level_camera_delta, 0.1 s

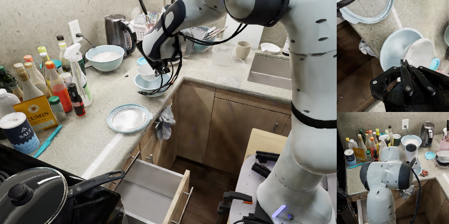R -53 544 918, -22 93 30, -55 -37 75, 4. Camera 674, 0 65 76, 100 0 0

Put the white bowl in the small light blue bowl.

R502534498500499501496
